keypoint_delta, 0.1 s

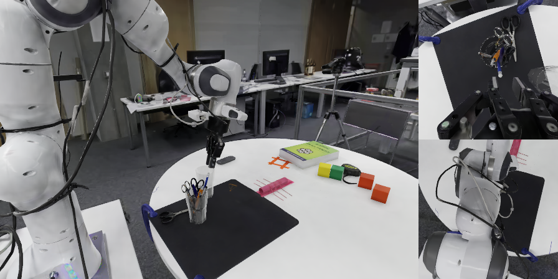R -8 373 723, -23 95 -21, -28 15 95, 30. Camera 579, -1 37 93, 100 3 0

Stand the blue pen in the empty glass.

R509506500483494494481494503
